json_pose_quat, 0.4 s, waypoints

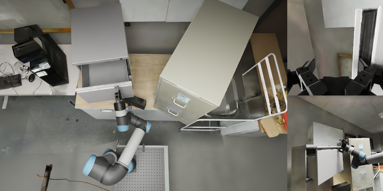R 515 32 676, 87 13 48, 48 7 -88, 85. Camera 120 -141 1720, 30 0 -95, 0 -100 0
{"arm": {"position": [0.515, 0.032, 0.676], "rotation": [0.652, -0.385, 0.332, -0.562], "gripper": 0.085}}

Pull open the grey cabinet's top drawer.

{"arm": {"position": [0.476, 0.028, 0.680], "rotation": [0.653, -0.381, 0.327, -0.567]}}
